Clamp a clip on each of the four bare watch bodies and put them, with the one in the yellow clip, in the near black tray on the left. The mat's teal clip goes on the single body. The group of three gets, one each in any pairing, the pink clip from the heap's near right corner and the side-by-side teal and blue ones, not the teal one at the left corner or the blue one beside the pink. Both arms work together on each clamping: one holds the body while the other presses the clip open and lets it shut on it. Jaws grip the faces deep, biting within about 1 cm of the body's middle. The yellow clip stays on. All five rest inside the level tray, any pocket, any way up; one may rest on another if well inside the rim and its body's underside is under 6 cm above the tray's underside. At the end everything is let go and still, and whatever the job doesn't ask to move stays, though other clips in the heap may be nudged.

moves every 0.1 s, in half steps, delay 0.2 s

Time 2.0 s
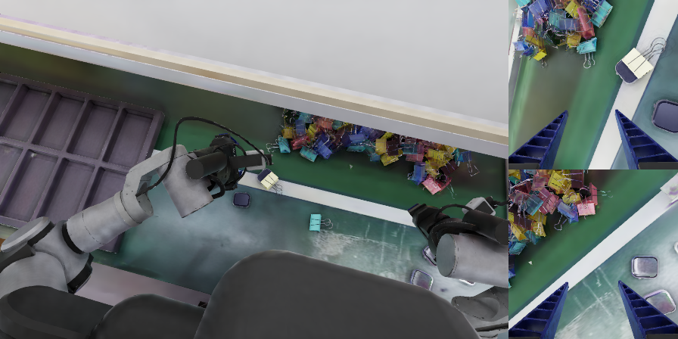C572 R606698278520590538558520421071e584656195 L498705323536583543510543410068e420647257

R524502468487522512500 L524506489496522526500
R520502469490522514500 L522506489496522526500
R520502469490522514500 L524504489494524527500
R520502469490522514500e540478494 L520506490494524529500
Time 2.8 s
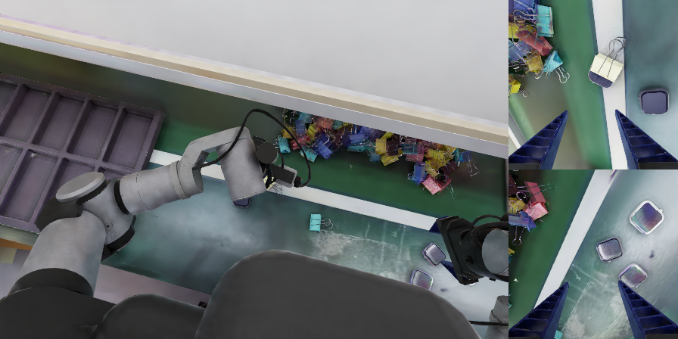C572 R613699264509598518526515405071e595650196 L506707318511595528462530412068e441642275

R524502468487522512500e542468487 L520504492496522528500
R520504469487520512500 L518506490496522526500e558466526
R511502480492512507500 L511504495496514516500e535466525
R510500484495512506500e524478489 L507500502500510513500
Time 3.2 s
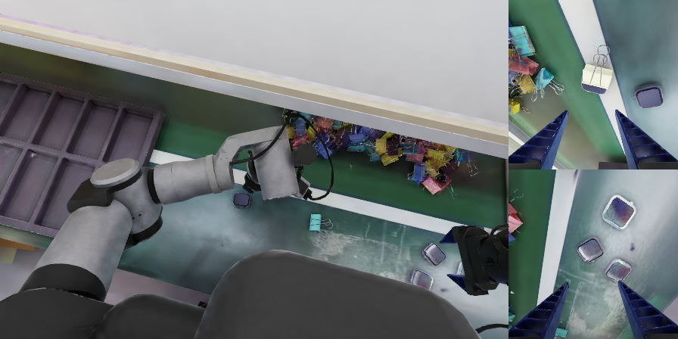C572 R617700258501600508509508401071e602645194 L511708316495597523443517420068e454639279

R510500484496512507500e529472485 L507502496498512515500
R511504480494510506500 L510502493498512515500
R508504485494508506500 L507502496498510513500e532468515
R503502491497504503500e522476491 L504502499498506507500e518466519
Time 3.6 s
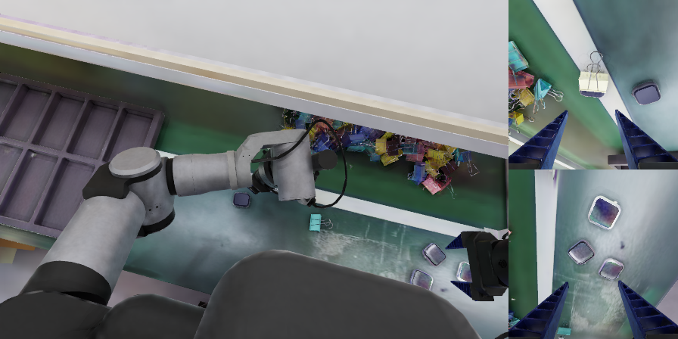C572 R619700255496600505500505400071e606641193 L513709315487596523434509425068e462634282

R506498494499506502500e527468486 L502498508502506508500
R506502486495506504500 L502502499499508511500
R506502486494508506500 L510502493497510511500
R503502491497506503500e519474492 L504500499499504509500e526472509
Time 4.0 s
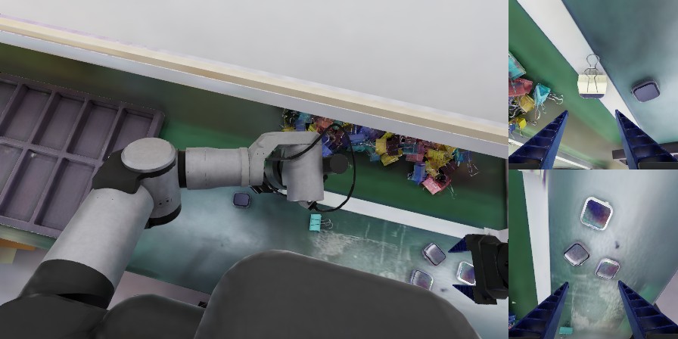C572 R620700253494600503496503400071e610637191 L514709315483596523431504428068e466630284

R504500499e518476490 Le512474511
R503502495 L497496511
L497500503
hold
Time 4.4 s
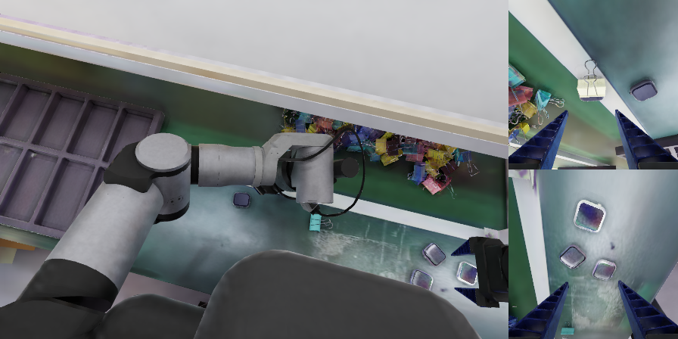C572 R621700251492600501492500400071e612634190 L516709313478595522427499431068e471626285

hold
hold
hold
hold
hold
